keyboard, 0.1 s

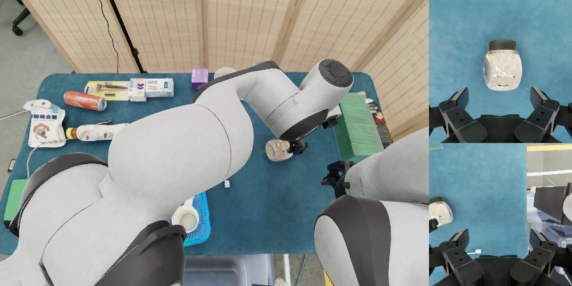R 252 531 72, 0 100 -1, -6 -1 -100, 85. L 222 684 299, -2 100 3, 27 4 -96, 85. Camera 831, 0 93 38, 100 0 0

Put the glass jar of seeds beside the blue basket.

-
